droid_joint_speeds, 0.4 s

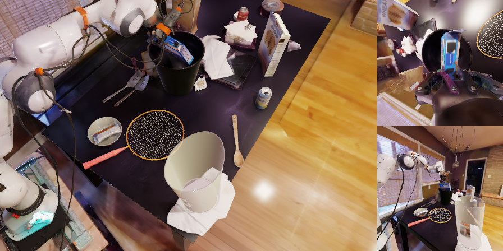R joints 12 34 -7 -70 4 129 -91, 825 105 377, 42 4 -90, -90 -12 -43, 41. Camera 236 -654 1174, 37 38 -85, 72 -69 0

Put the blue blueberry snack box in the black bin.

[-0.02, 0.22, 0.01, 0.12, 0.01, 0.00, -0.01, 0.55]
